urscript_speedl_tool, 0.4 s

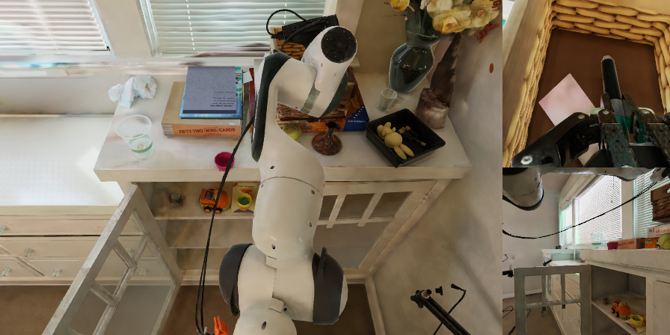R 164 577 803, 0 69 72, 98 -15 14, 17. Camera 1143, 0 79 61, 100 0 0

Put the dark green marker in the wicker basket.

speedl(in_tool([0.000, 0.000, 0.000, 0.00, 0.00, 0.00]), a=5)
rq_move(255)
